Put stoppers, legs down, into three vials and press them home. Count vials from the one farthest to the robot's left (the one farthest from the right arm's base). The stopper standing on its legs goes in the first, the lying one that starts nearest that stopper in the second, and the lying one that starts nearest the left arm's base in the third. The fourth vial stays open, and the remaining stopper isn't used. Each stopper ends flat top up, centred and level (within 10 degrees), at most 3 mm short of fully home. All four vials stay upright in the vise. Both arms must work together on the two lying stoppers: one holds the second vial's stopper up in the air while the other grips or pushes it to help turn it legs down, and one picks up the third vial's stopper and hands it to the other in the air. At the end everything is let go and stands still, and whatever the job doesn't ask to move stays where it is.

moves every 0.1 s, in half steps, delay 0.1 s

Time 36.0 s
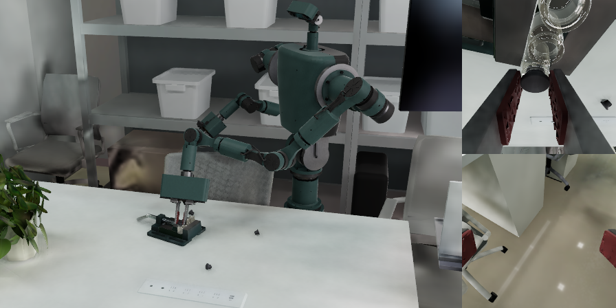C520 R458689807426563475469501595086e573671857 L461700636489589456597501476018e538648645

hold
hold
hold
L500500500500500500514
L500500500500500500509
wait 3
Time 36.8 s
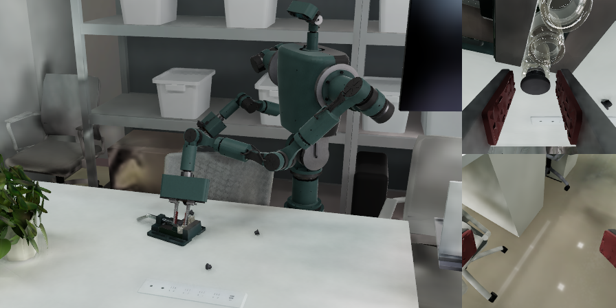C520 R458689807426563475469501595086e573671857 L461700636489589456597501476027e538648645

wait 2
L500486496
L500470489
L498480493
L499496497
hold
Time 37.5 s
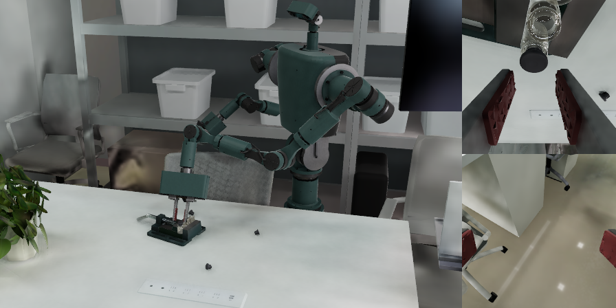C520 R458689807426563475469501595086e573671857 L461696635489589455597501477027e537648644

hold
L499498502500500500480
L500498504500500500480
L501500503500500500494
L500502500
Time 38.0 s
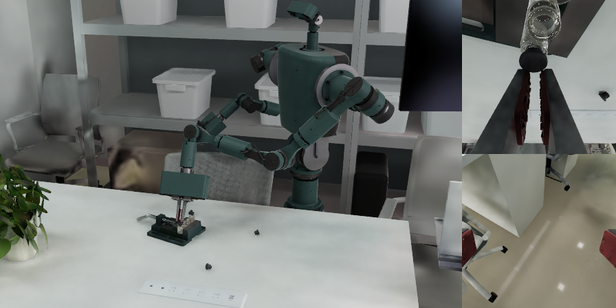C520 R458689807426563475469501595086e573671857 L461697635489589455597501477005e537648644

L500506500
L500506500
L500504500
L500504500
L500506500
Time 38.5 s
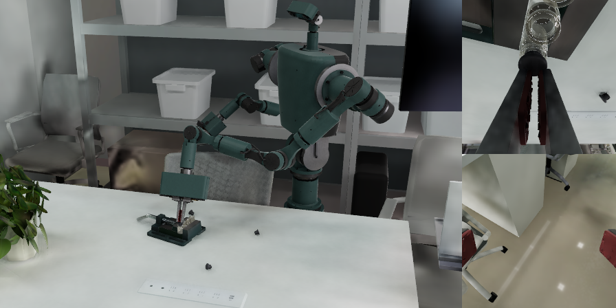C520 R458689807426563475469501595086e573671857 L461698635489589456597501477004e538648644

L499504502
L500506500
L500506500
L500506500
L500506500
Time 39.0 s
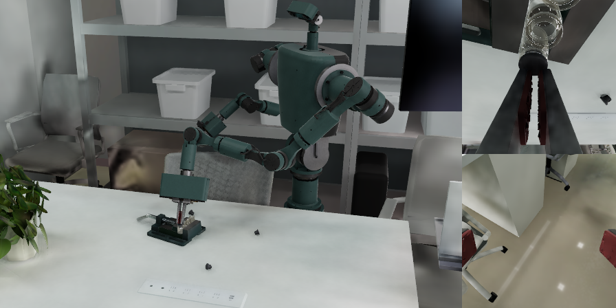C520 R458689807426563475469501595086e573671857 L461699635489589455597501477004e538648644

L500504500
L501504503
L500500500
L500500500
hold
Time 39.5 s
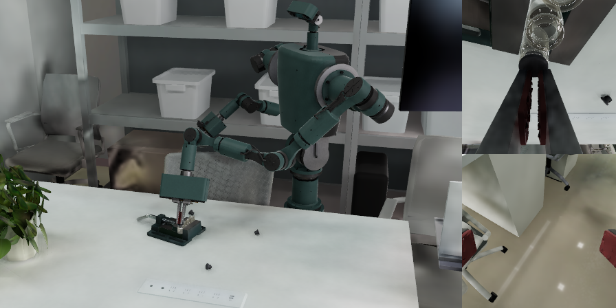C520 R458689807426563475469501595086e573671857 L461699635489589455597501477004e538648644

hold
L500486500500500500528
L500470500500500500528
L500450500500500500514
L500436500
L497462501
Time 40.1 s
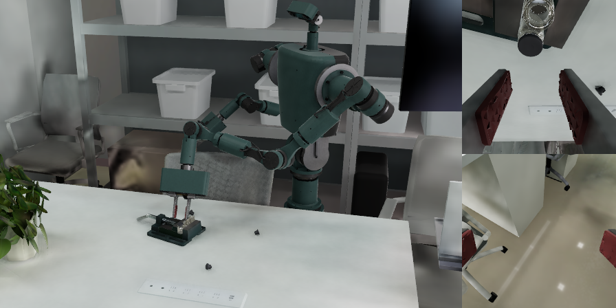C520 R458689807426563475469501595086e573671857 L462690634490589455597500477032e537646643

L497490501
hold
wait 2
L504504501503502497500e501502498
L509516510515504493500e501502496
L515526523530508488500e505504493
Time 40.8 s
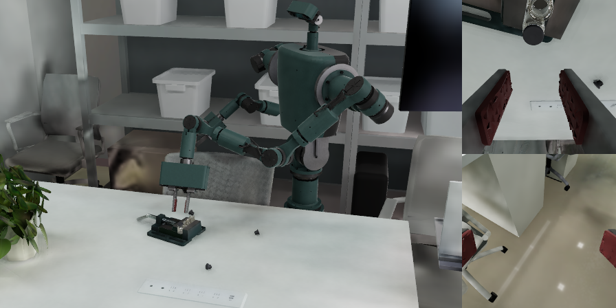C520 R458689807426563475469501595086e573671857 L462690636491591460597499475032e536645643

L521530536542514484500e505506491
L523526547555520484500e508508490
L520514559566524491500e509508488
L513496567571524499500e509510486
L504476568574526509500e511508489
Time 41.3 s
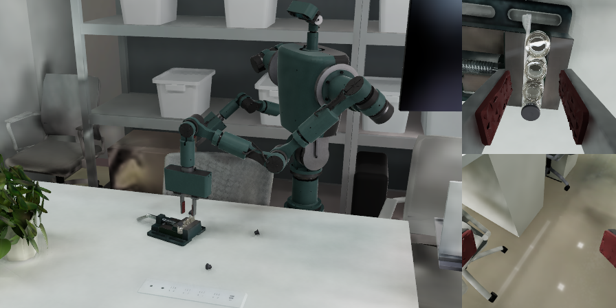C520 R458689807426563475469501595086e573671857 L468695650499599515589508456032e538647641

L494454560572524519500e510508491
L488436549569520528500e510508491
L483426534562516534500e509508493
L481424521552512537500e508506495
L484428509541508533500e508506497
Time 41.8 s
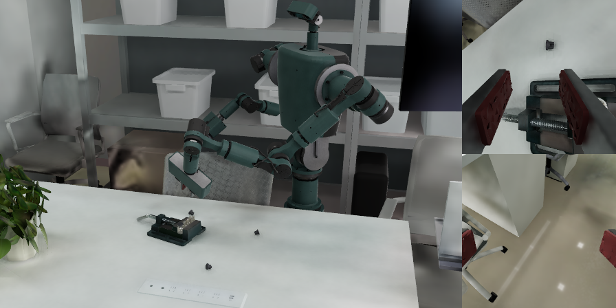C520 R458689807426563475469501595086e573671857 L465678663484569571570558459032e541650639

L489444500529504526500e505504498
L494466498517500517500e504504501
L498490499507500505500e502502501
hold
hold
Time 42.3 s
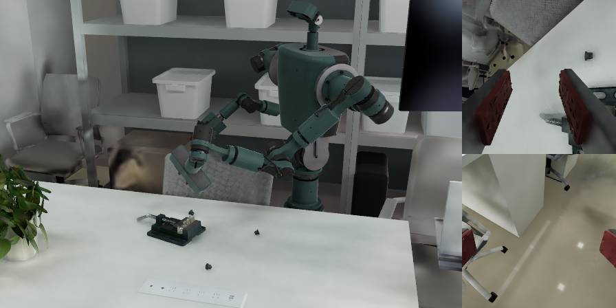C520 R458689807426563475469501595086e572671856 L463670662477555580561572468032e542650638

hold
hold
R485474471497506492460
R471448442495512485460
R464432431492512486460e321556430
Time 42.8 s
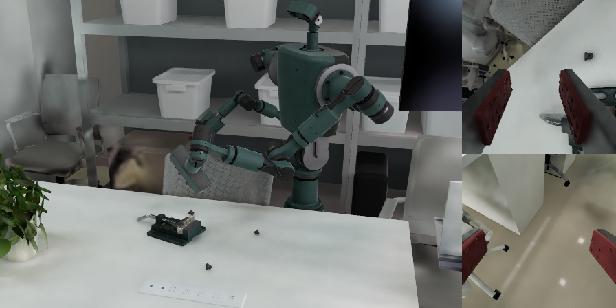C520 R457686803429566477472504596062e563675851 L463670662477555580561572468032e542650638

R466434432490512486475e314530425
R463436435494510487488
R464436431492510486495
R465434429492512486500
R467434430493512485500
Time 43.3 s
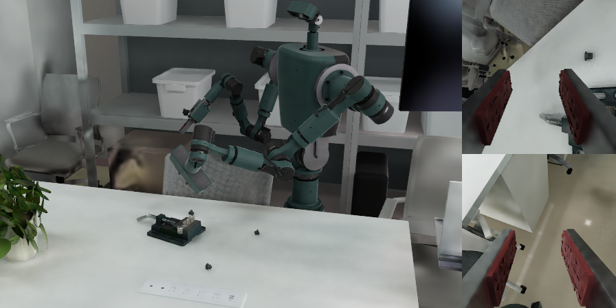C520 R446668784437576481487514598030e519680823 L463670662477555580561572468032e542650638

R481462461495506492500
R495488490
hold
hold
hold
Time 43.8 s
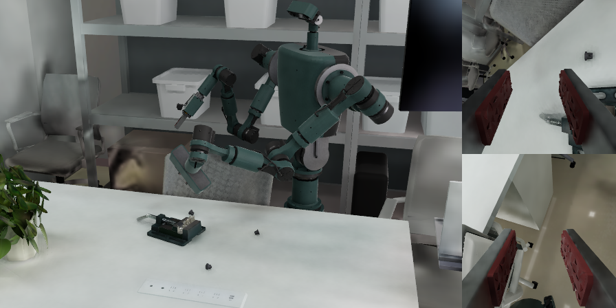C520 R444663778440577480490517598030e507675810 L463670662477555580561572468032e542650638

R500502489e498500499
R498502461498494499500e494496493
R497502422497488497500e487490482
R505506386494484493500e482484474
R513512357493480491500e480480469
R527520339492480486500e476474463
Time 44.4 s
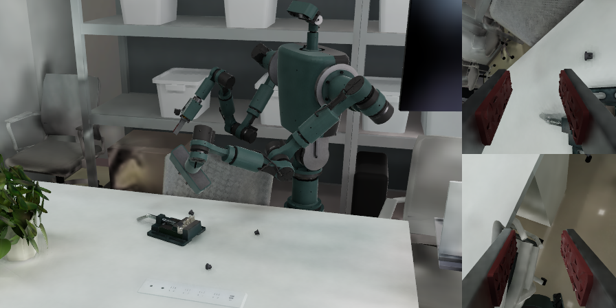C520 R445665754447579471481522596030e504671805 L463670662477555580561572468032e542650638

R544530328492480482500e473468458
R559542328495482479500e473464453
R573552335499486474500e472458449
R579562353501494470500e472452449
R579572376503502469500e476450450
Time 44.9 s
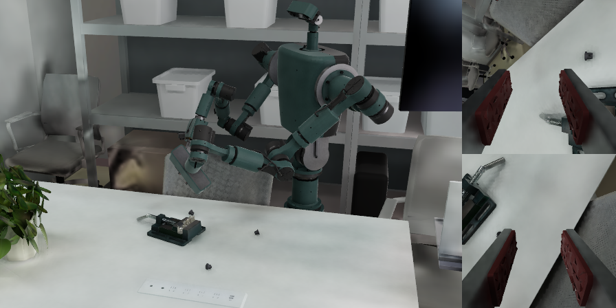C520 R462678709471588462476532592030e497661793 L463670662477555580561572468032e542650638

R575578398508510469500e480448450
R562578421510520467500e483446449
R544574440509528469500e488446453
R523566455509534476500e491448456
R506556468508540479500e494450459
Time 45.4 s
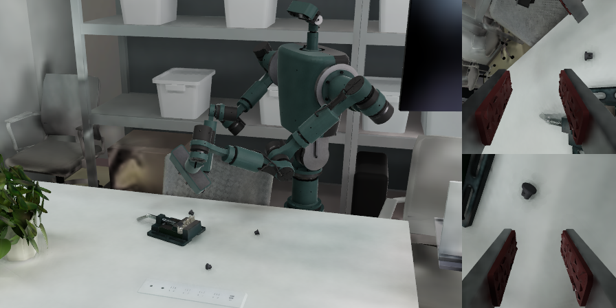C520 R476698690489595471503529596030e492649781 L463670662477555580561572468032e542650638

R490544475506542483500e499454463
R479530481504542489500e501458468
R473520486501538492500e500466477
R472512489498532493500e501474481
R476506491497524497500e501480485
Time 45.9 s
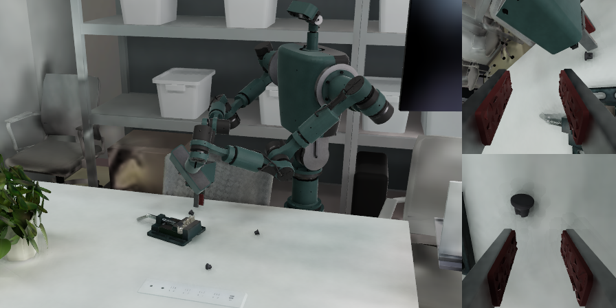C520 R472707684492597478543523587030e492638772 L463670662477555580561572468032e542650638

R485502494498514499500e502488490
R494500498e502494494
hold
hold
hold
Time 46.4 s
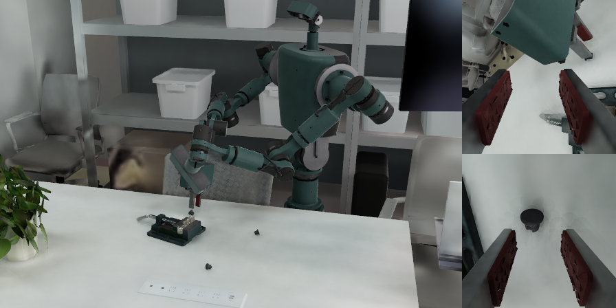C520 R469708683491597478551523583030e492636771 L463670662477555580561572468032e542650638

hold
R501502498500500500490
R501502496500500500490
R500502496
R500504496
R500504496e521508489
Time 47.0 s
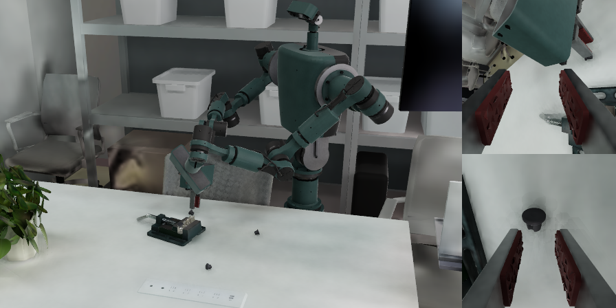C520 R469708683491597478552524582021e493636770 L463670662477555580561572468032e542650638

R500506496e521510489
R503506497
R501504496
R500504496
R500504496
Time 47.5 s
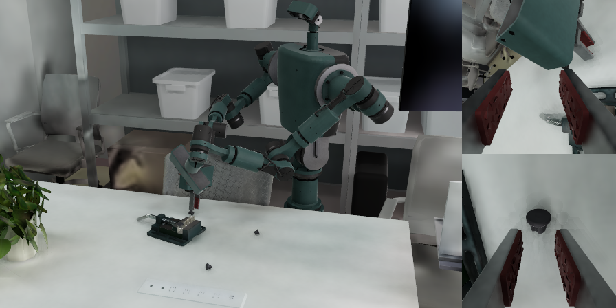C520 R469709682491597478551524582021e496637768 L463670662477555580561572468032e542650638

R499504497
R501504498e516506491
R501504498e518506492
R503506499
R501506498
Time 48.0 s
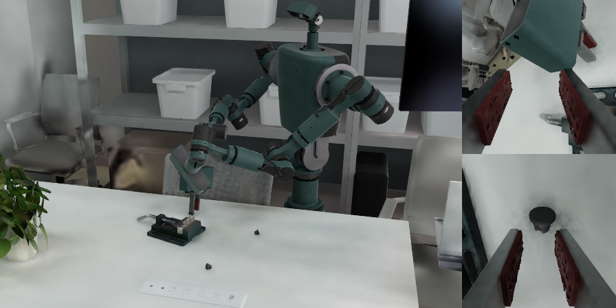C520 R469710681491597477551524582021e499637767 L463670662477555580561572468032e542650638

R501506498
R501506498
R500506500
R500506500
R501506498e514500490
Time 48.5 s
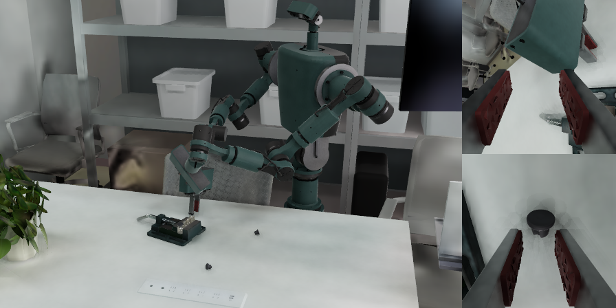C520 R469711681491597478552524582021e500637766 L463670662477555580561572468032e542650638

R501504498e514500490
R501504498
R500506500
R501506498
R501504498
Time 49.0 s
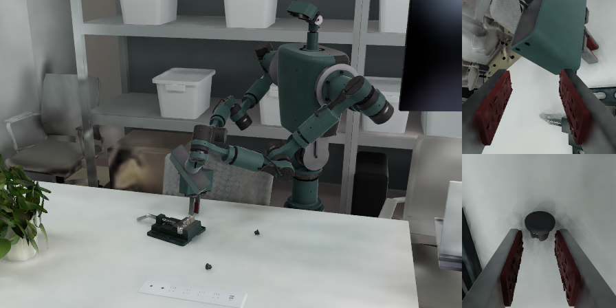C520 R468713681491597478551524582021e502637765 L463670662477555580561572468032e542650638

R500504500
R501506498
R501506498
R501504498
R500500500
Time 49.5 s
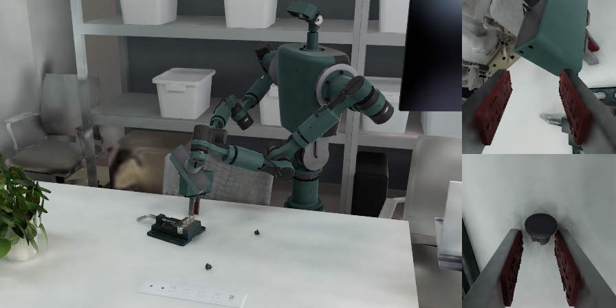C520 R468714680491597478551523583021e503637764 L463670662477555580561572468032e542650638

hold
hold
hold
hold
hold
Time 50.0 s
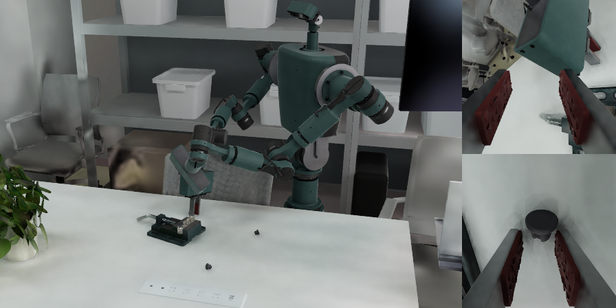C520 R469714680491597478551524583021e503637764 L463670662477555580561572468032e542650638

hold
R499502502
R497500503
R497500503
hold
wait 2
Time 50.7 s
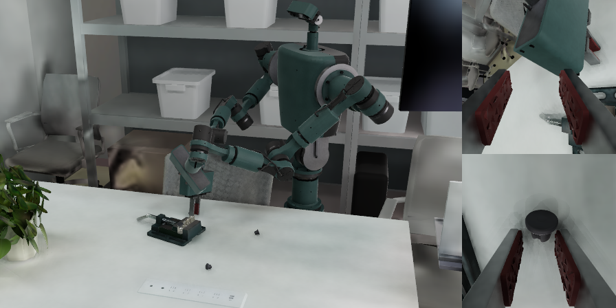C520 R469714680491597477551524583021e502637764 L463670662477555580561572468032e542650638

hold
R500498500
R499498502
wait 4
R500498500500500500480
R500500500500500500480
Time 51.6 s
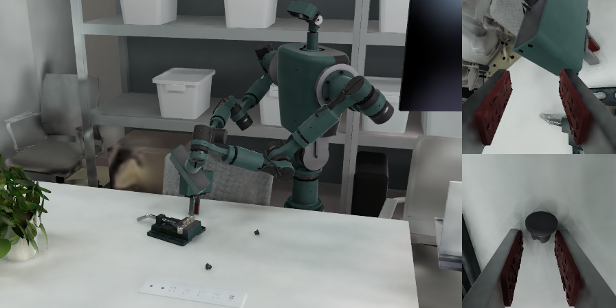C520 R469714680491597477551524583010e502638765 L463670662477555580561572468032e542650638

R500500500500500500491
R500500500500500500491
R500500500500500500491
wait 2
R501488503
R502476505
R504444512
R506414519
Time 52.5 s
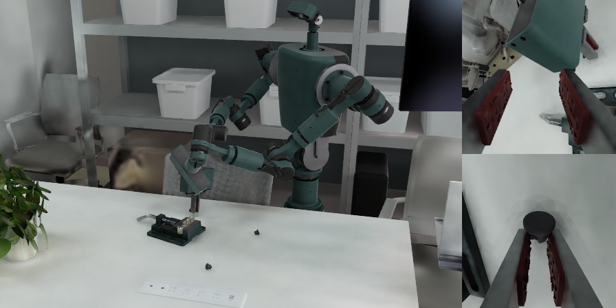C520 R470707682492597477551523583010e499638767 L463670662477555580561572468032e542650638

R501448513
R499488504
hold
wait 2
R497500501501498503491e500500500
R487498501502490511491e500500500
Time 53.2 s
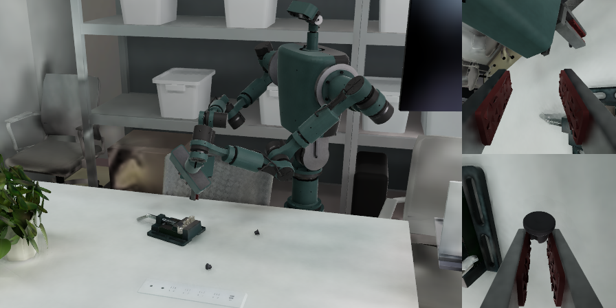C520 R470700683491597477551524583010e494638770 L463670662477555580561572468032e542650638

R475492499504478523491e497500501
R464488499507466533491e497498503
R456484496510458540491e496500505
R453478495514452548491e496500505
R454470491517446551491e493502506
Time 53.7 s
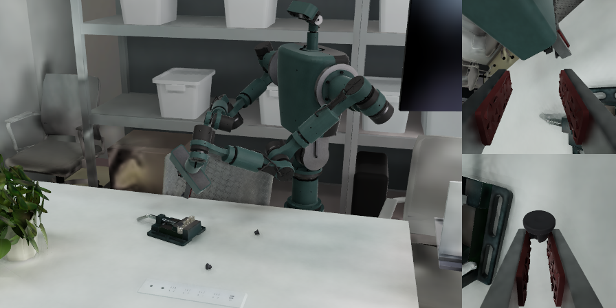C520 R460696683467592478510526596010e494638771 L463670662477555580561572468032e542650638

R458464486522442555491e493500506
R464460482527440559491e493500506
R474458477529438560491e495502507
R486460475531438559491e495504509
R497462473533442560491e493502506
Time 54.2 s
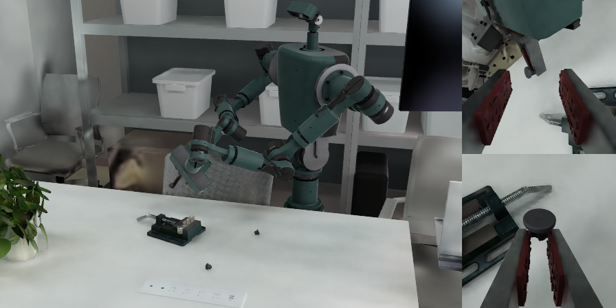C520 R451686677436571470448489584010e492638772 L463670662477555580561572468032e542650638

R508464473534446558491e496502505
R516470474533450553491e496502505
R522476476531456548491e497502503
R525482479527464542491e499502504
R524486481521470534491e499502502
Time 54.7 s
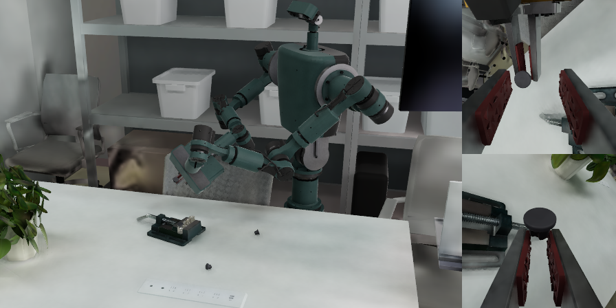C520 R456678671424547455435438545010e491639774 L463670662477555580561572468032e542650638

R520492486516478525491e497502503
R511496493510488514491e499500502
R505498498503496503491e500500500
hold
hold
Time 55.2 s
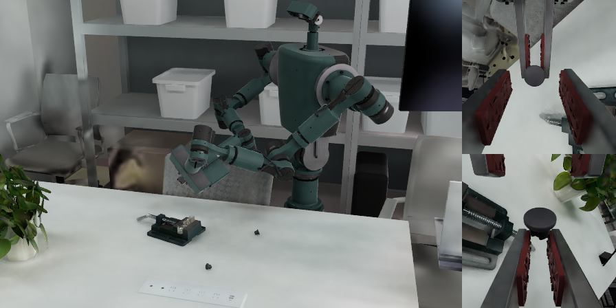C520 R458677669424542451439428533010e491639774 L463670662477555580561572468032e541650638

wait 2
R500500500501500503507 L499502504
L495506507
Re512526507 L495506507
Re518532509 L495506507
R501504503 L495506507
L498504506
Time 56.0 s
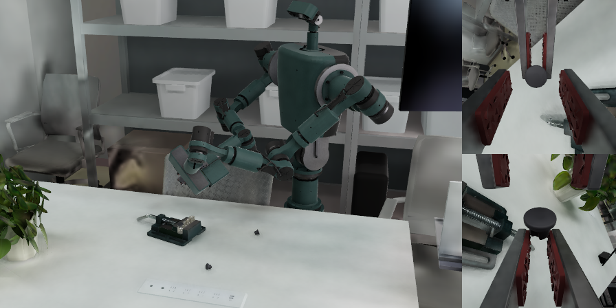C520 R458677669424542451439427532011e493643775 L462671664477555580561573468032e541650638

L498504506
Re519530507 L498504506
Re521530508 L497502503
L499502504
L499502504
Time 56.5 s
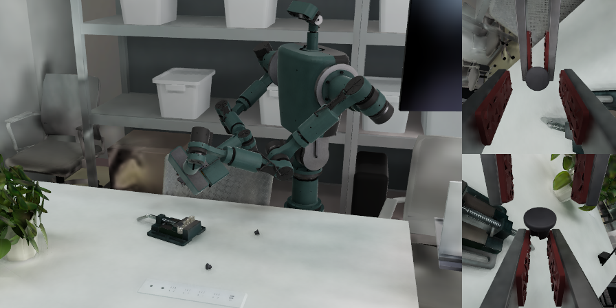C520 R458677669424542451439427532011e495646776 L461672665477555581561573468032e541650639

L499504504
L499504504
Re516520504 L498502506
Re518522505 L498502506
L500504504
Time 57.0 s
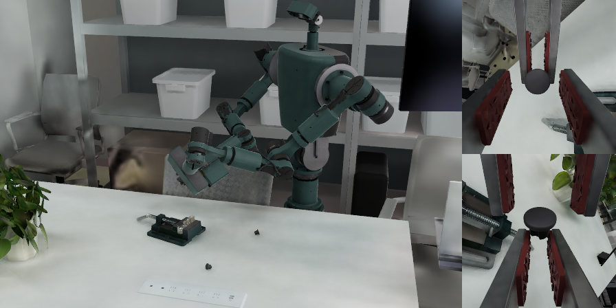C520 R458677669424542451440427532011e496647776 L461673666477555580561573468032e541650639

L500504504
L498504506
hold
hold
hold
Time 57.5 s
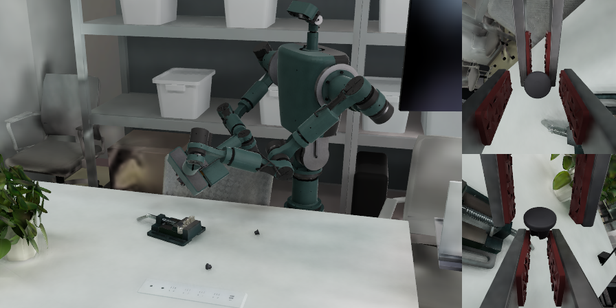C520 R458677669424542451440427532011e497648776 L460673667477555581561573468032e541650640

hold
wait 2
L502502501500500500495
L501504503500500500495
L501504503
hold
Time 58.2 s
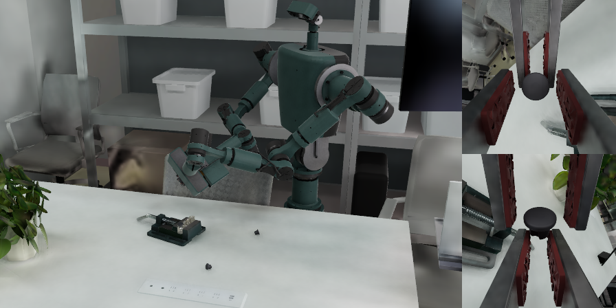C520 R458677669424542451440427532011e497649777 L461674668477555581561573468028e542651640

hold
hold
hold
L500500500500500500473
L499500502500500500473
L499500502500500500483
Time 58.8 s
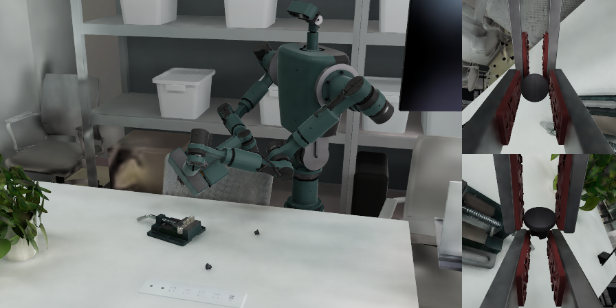C520 R458677669424542451440427532011e497649777 L461674668477555581561573468018e542651640

L500500500500500500483
L500500500500500500483
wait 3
R498500499500500500522
R501500498500500500522
R501500498500500500509
hold
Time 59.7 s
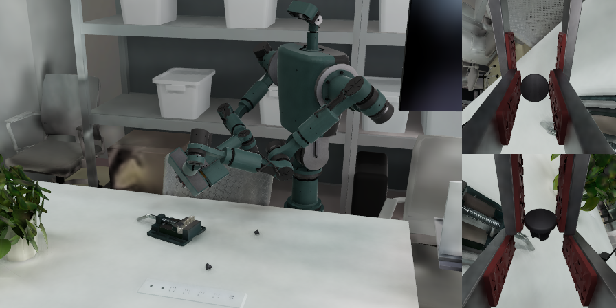C520 R458677669424542451440427532032e497649777 L461674668477555581561573468018e542651640

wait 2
R506498507
R512494513
R512494513
R511496511
R508498507
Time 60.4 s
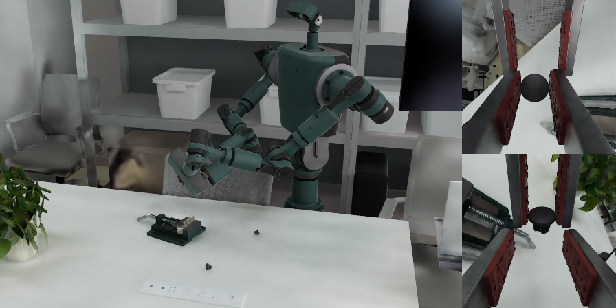C520 R462676671424542450439427532032e497650778 L461674668477555581561573468018e542651640

R506498507
R508496507e506512507
R508496507e506512507
R508498507
R509498505
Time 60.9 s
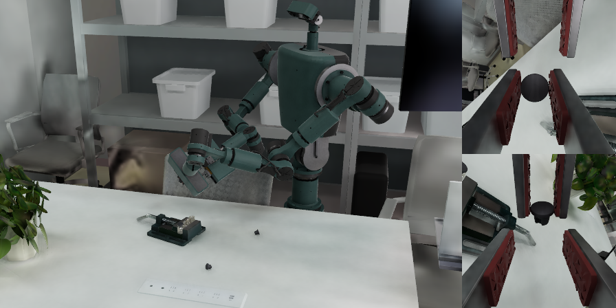C520 R464675673424542450439427532032e497651779 L461674668477555581561573468018e542651640

R507496505
R504496506
R505498504
R505498504
R503498503
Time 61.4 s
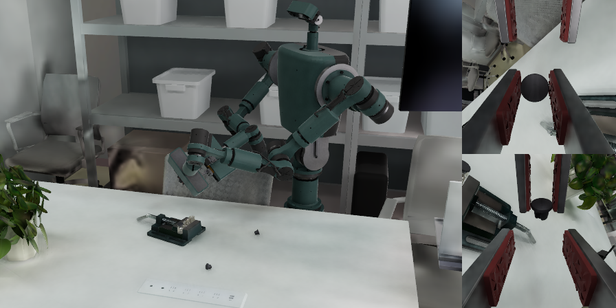C520 R465674674424542450439427532032e497652779 L461674668477555581561573468018e542651640

R503500503
R503498503
R505498504
R503498503
R503498503
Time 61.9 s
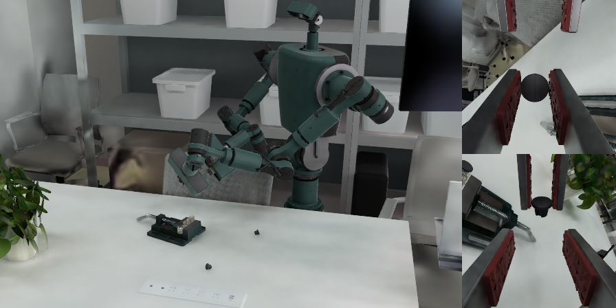C520 R466674675424542450439427532032e497652780 L461674668477555581561573468018e542651640

R506498502
R504498501
R503498503
R503498503
hold
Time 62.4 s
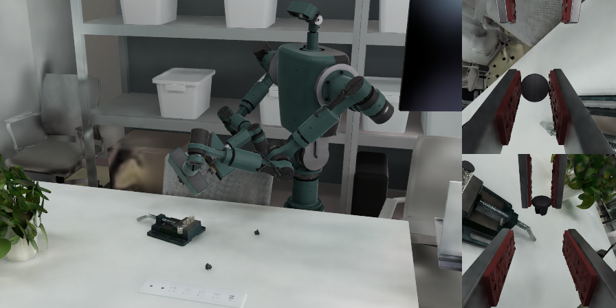C520 R467673675424542450439427532032e497652780 L461674668477555581561573468018e542651640

hold
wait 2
L498508495498496495490e499498502
L496526483491488479490e491488501
L497544469483480461490e482476502
L498554454474472450490e474464501
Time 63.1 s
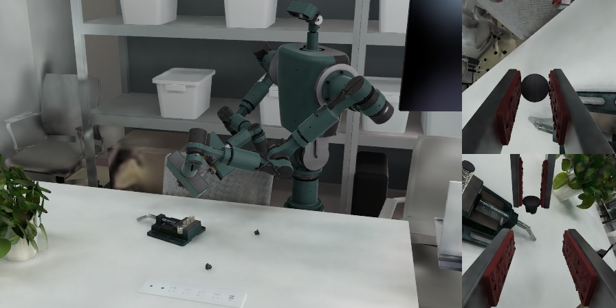C520 R467673675424542450439427532032e497653780 L460679665479562576571563469018e540649641

L503556441467466445490e472456500
L510550433465462446490e471454502
L515538433463462450490e473454503
L515524437464468459490e478456502
L514512447470474472490e484466503
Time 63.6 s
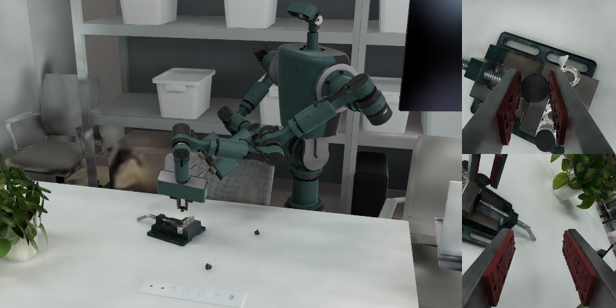C520 R467673675424542450439427532032e497653780 L463693647498590544599507491018e534638641

L508504469480484484490e492482503
L502500488493496495490e496492500
hold
hold
hold
